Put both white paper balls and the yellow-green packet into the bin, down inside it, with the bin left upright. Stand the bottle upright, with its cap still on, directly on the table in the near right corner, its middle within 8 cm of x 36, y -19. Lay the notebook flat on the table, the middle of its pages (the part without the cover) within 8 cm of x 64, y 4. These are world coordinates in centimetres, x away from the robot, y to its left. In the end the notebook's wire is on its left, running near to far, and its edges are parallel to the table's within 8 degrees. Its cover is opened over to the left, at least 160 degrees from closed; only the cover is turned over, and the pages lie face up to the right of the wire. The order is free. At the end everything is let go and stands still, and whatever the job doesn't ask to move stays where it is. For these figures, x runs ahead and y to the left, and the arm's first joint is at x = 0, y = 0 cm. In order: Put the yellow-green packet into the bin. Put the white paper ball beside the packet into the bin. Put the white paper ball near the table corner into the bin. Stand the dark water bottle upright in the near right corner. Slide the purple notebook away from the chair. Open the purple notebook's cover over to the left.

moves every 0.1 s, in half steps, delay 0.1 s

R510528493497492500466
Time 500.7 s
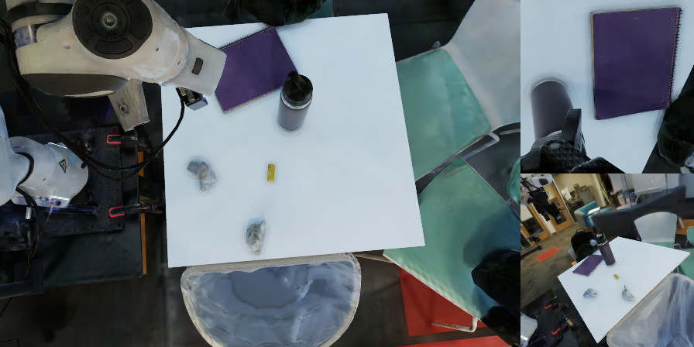C579 R468665332503595531461473588088e347598292

R520554487496484498466
R523552487496484498470
R532566482494480497479
R536572478492476497488
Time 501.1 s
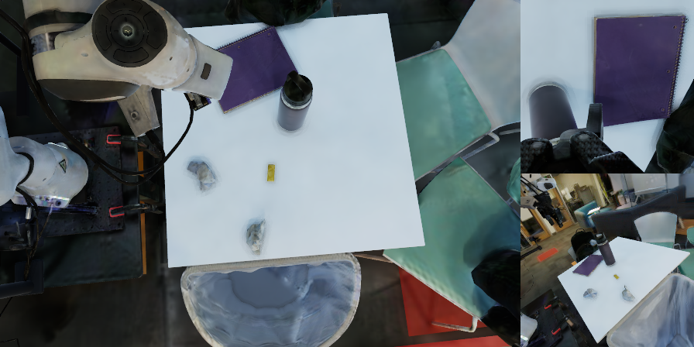C579 R469671331500596530456474586057e351598292

R539582475492474497500
R532562479494480497500
R535564479493478495500
R536568478493476495500
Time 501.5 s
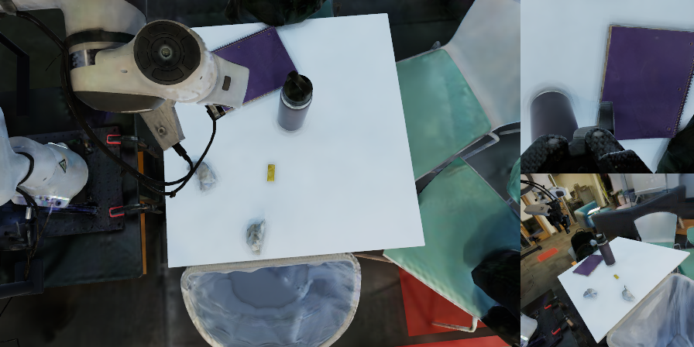C579 R474682328497596527447476581054e358597294

R539578475492472494500
R532560479493478495500
R534566477492478497500
R536568478492476497500
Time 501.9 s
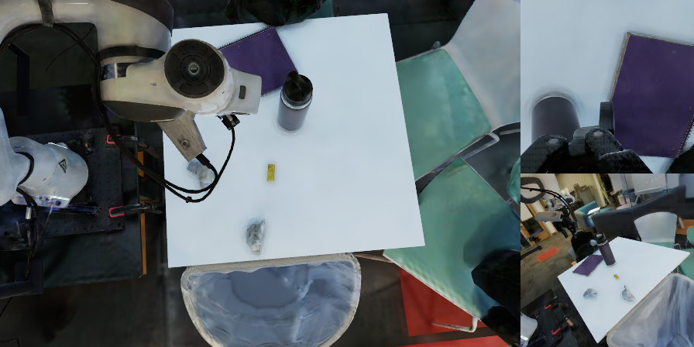C579 R477692326495597524438478575054e365597296

R542578475490472495500
R535560479493478495500
R539562478493478495500
R542566478493476495500
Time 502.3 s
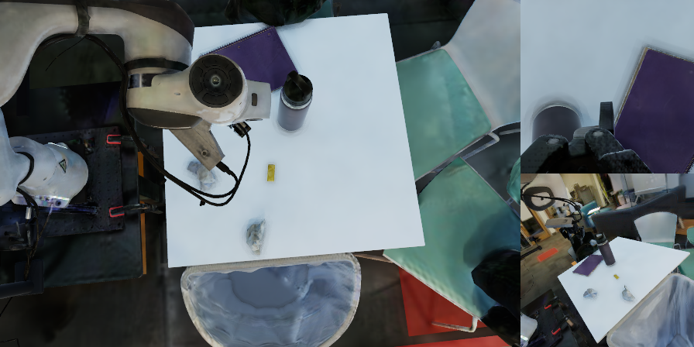C579 R481703323493598520430481569054e373598298

R546574474492472494500
R541556479493478495500
R545560478493478495500
R549564477492476494500
